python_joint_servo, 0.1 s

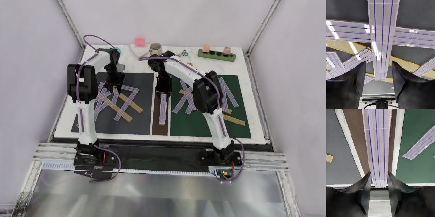R joints 39 127 113 -76 1 44, 300 -27 83, 0 1 -100, -7 -100 -1, 27. L joints -8 130 104 -66 0 2, 390 256 22, -5 1 -100, -16 -99 0, 44. Camera -199 -35 866, 49 1 -87, 1 -100 -1
right.servo_j([0.673, 2.217, 1.978, -1.331, 0.011, 0.766])
right.gripper.move(0.027)
left.servo_j([-0.131, 2.272, 1.823, -1.159, -0.007, 0.037])
left.gripper.move(0.044)

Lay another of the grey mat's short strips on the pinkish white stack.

right.servo_j([0.673, 2.260, 1.892, -1.234, 0.019, 0.781])
right.gripper.move(0.021)
left.servo_j([-0.143, 2.268, 1.820, -1.139, -0.010, 0.025])
left.gripper.move(0.045)
